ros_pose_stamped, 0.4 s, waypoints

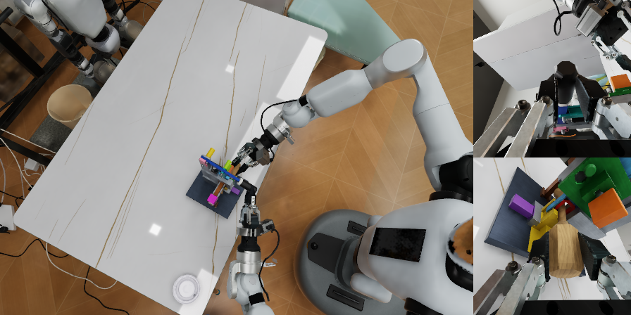R 581 -55 61, 42 84 -35, 71 -6 71, 34. L 493 5 183, 37 -91 17, 37 -2 -93, 23. Camera 450 205 1100, 13 -28 -95, -91 -41 0
right_pose: {position: {x: 0.5805, y: -0.0546, z: 0.0607}, orientation: {x: -0.459, y: -0.683, z: -0.564, w: 0.071}}
right_gripper: {position: 0.0336}
left_pose: {position: {x: 0.4929, y: 0.0052, z: 0.1826}, orientation: {x: -0.014, y: 0.643, z: -0.715, w: 0.274}}
left_gripper: {position: 0.0230}

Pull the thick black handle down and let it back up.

right_pose: {position: {x: 0.5803, y: -0.0545, z: 0.0609}, orientation: {x: -0.461, y: -0.683, z: -0.562, w: 0.072}}
right_gripper: {position: 0.0000}
left_pose: {position: {x: 0.5007, y: 0.0080, z: 0.1693}, orientation: {x: 0.008, y: 0.631, z: -0.716, w: 0.299}}
left_gripper: {position: 0.0000}
